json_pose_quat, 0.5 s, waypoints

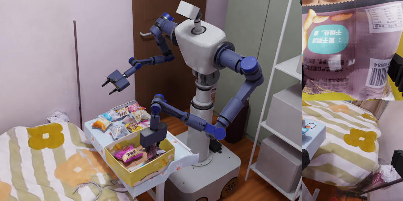R 444 -437 125, 93 -1 -37, 11 -96 28, 82. L 532 258 139, 1 -9 -100, -100 -3 0, 63. Camera 1245 1294 1315, -46 -68 -56, -83 56 0
{"right": {"position": [0.444, -0.437, 0.125], "rotation": [0.086, 0.820, 0.122, 0.553], "gripper": 0.082}, "left": {"position": [0.532, 0.258, 0.139], "rotation": [0.031, 0.715, -0.697, 0.035], "gripper": 0.063}}

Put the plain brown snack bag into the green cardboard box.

{"left": {"position": [0.526, 0.280, 0.060], "rotation": [0.032, 0.714, -0.698, 0.034], "gripper": 0.060}}
